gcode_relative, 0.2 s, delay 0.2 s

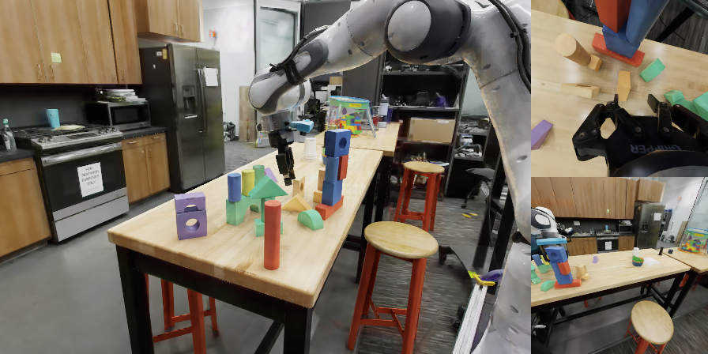R 601 -174 104, -26 -8 -96, -44 90 4, 66. Camera 88 582 399, 60 -74 -30, -77 -63 1

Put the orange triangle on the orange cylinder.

G91 G1 X0.0 Y-0.4 Z-6.3 A-0.3 B0.5 C-0.6 S65.6
